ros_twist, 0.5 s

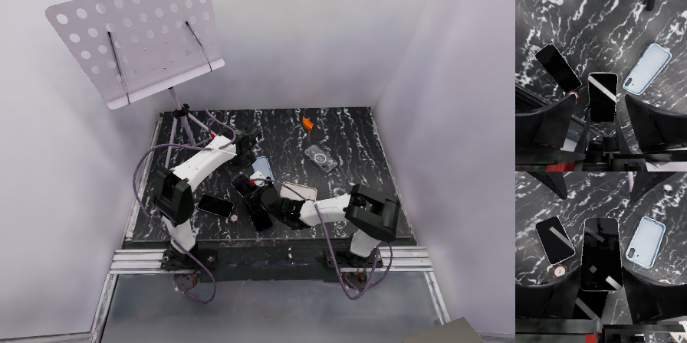R 229 60 93, 70 59 -40, 66 -75 3, 71. L 299 126 152, 29 27 -92, 65 -76 -1, 85. Camera -180 25 960, 51 2 -86, 0 -100 -2

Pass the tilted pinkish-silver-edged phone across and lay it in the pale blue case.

right_twist: {linear: {x: 0.001, y: 0.000, z: -0.001}, angular: {x: -0.01, y: 0.00, z: 0.00}}
right_gripper: {position: 0.055}
left_twist: {linear: {x: 0.001, y: 0.001, z: 0.000}, angular: {x: 0.01, y: 0.00, z: 0.00}}
left_gripper: {position: 0.085}
